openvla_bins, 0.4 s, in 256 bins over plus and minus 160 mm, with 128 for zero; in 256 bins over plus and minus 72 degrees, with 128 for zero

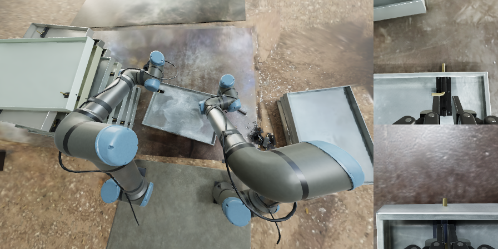R 270 -159 853, 19 25 95, -29 94 -19, 7. L -235 -312 840, -28 9 96, 29 -94 18, 17. Camera 836, -6 -21 -98

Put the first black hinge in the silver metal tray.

132 129 128 128 128 128 0 128 128 128 128 128 128 52
